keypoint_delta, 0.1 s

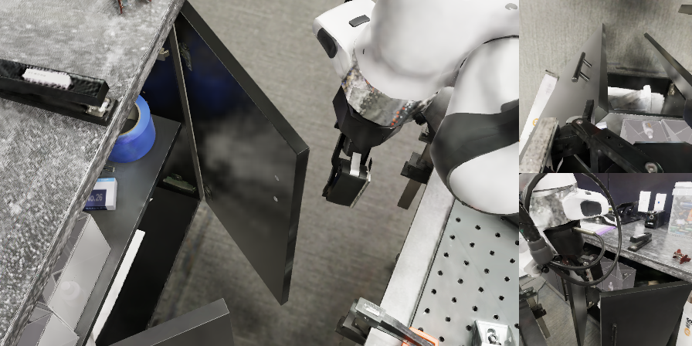R 90 709 362, -17 99 3, -21 -1 -98, 83. Camera 725, 0 90 44, 100 0 0

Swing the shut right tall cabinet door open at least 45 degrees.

R500499501500500505499500496
